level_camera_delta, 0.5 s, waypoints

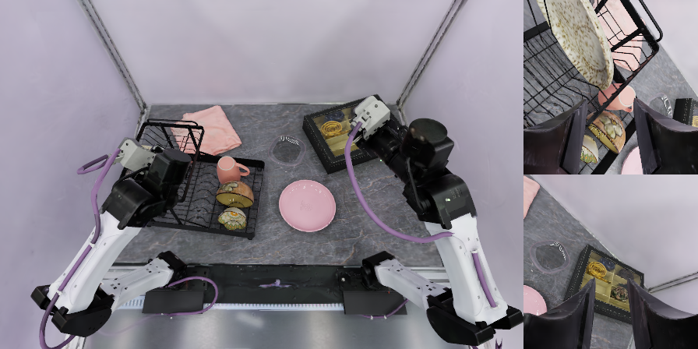R 214 522 434, -42 16 89, 72 -54 43, 34. L -252 645 398, -34 47 81, 66 -50 56, 46. Camera 969, -2 87 50, 100 2 0

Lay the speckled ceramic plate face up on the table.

R500500500500500500501 L488523534500501502484
